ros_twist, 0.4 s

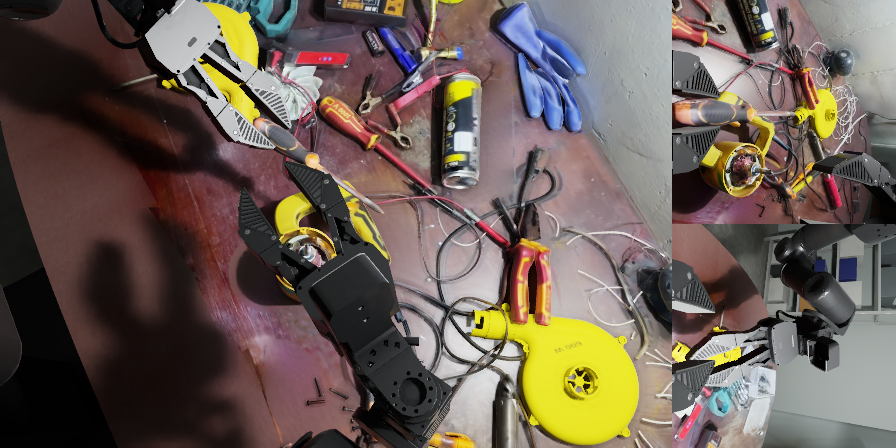R 324 -64 242, -6 96 -28, 100 8 3, 46. L 366 38 156, 34 -72 -60, -91 -42 -1, 27. Camera 275 -280 778, 15 27 -95, 87 -49 0

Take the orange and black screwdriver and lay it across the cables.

right_twist: {linear: {x: -0.042, y: 0.000, z: 0.042}, angular: {x: 0.99, y: 0.54, z: -0.13}}
right_gripper: {position: 0.051}
left_twist: {linear: {x: -0.004, y: 0.037, z: -0.121}, angular: {x: 0.00, y: -0.01, z: 1.19}}
left_gripper: {position: 0.000}
